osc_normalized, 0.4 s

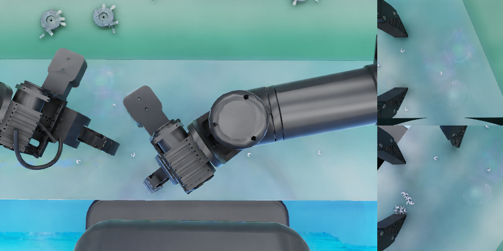R 202 11 -5, -4 6 -100, 59 -80 -7, 98. L 258 195 -5, -3 -8 -100, -40 -91 8, 99. Camera 150 -6 850, 15 0 -99, 1 -100 0

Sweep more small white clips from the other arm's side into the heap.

[0.000, -0.028, 0.027, 0.002, 0.006, -0.011, -0.81, -0.009, 0.001, 0.025, 0.009, 0.010, 0.027, -0.82]
